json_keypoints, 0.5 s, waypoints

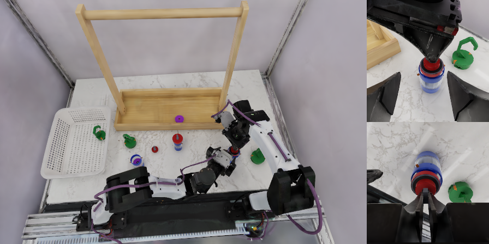R 243 -267 125, 16 16 -97, 62 -78 -3, 7. L 209 -223 137, 74 -67 -4, -67 -74 -1, 68. Camera -105 -36 965, 50 -2 -87, -6 -100 -1
{"right": {"points": [223.6, -286.9, 241.9, 234.5, -256.8, 125.5, 251.3, -277.8, 124.8]}, "left": {"points": [119.8, -142.8, 142.2, 179.5, -255.8, 136.6, 238.6, -190.0, 137.3]}}

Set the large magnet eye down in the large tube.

{"right": {"points": [217.0, -271.5, 265.8, 245.4, -261.6, 149.2, 245.5, -281.6, 149.3]}, "left": {"points": [121.0, -150.1, 136.6, 179.4, -263.7, 129.8, 239.2, -198.6, 131.2]}}
